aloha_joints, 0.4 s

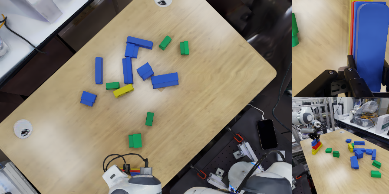R joints 19 12 23 -131 -8 142 5, 392 358 111, -1 -1 -100, -67 74 0, 31. Camera 520 119 1339, 5 -5 -100, -71 -70 0
[0.332, 0.205, 0.405, -2.280, -0.141, 2.481, 0.093, 0.35]

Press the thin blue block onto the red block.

[0.334, 0.228, 0.400, -2.285, -0.158, 2.520, 0.116, 0.00]
